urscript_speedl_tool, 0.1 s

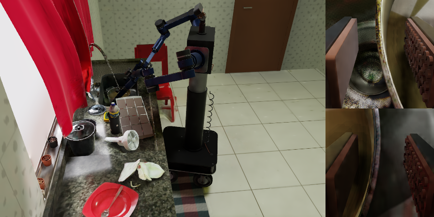R -343 1300 2218, -49 86 16, 31 0 95, 29. L -405 1301 2028, -62 76 20, 31 0 95, 28. Base. Camera 1360, 0 56 83, 100 0 0

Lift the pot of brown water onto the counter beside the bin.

speedl(in_tool([-0.005, 0.002, -0.003, -0.02, -0.01, 0.07]), a=5) # right
rq_move(255) # right
speedl(in_tool([-0.004, 0.010, -0.005, 0.01, -0.01, -0.13]), a=5) # left
rq_move(255) # left
set_base([0.000, 0.000, 0.00])
